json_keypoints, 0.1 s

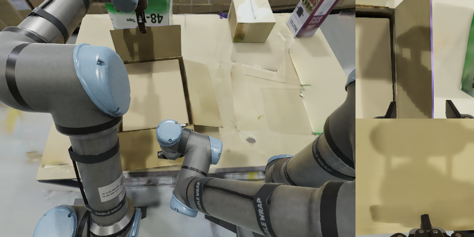R 250 7 129, 1 -4 -100, 12 -99 4, 0. L 802 159 359, 24 3 -97, 96 13 24, 64. Camera 64 -4 900, 44 0 -90, 1 -100 1
{"right": {"points": [249.7, 12.5, 248.8, 249.3, 17.2, 128.5, 251.7, -2.6, 129.4]}, "left": {"points": [773.6, 155.4, 475.9, 842.6, 163.9, 369.5, 762.1, 153.3, 349.4]}}

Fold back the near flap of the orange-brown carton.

{"right": {"points": [250.0, 15.9, 245.9, 250.0, 20.5, 125.5, 252.5, 0.3, 126.5]}, "left": {"points": [774.8, 151.3, 475.0, 843.6, 159.9, 368.5, 763.1, 149.3, 348.4]}}
